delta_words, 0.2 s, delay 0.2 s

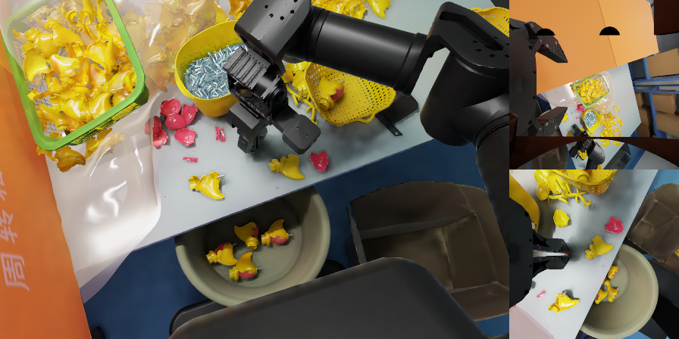R -4 739 294, -1 100 0, -68 0 -73, 6. L -390 222 119, -5 83 56, 100 3 3, 108. Camera 753, 0 95 31, 100 0 0

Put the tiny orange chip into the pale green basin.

R right 4 up 35 near 13 tipnear 1 cw 2 close 6
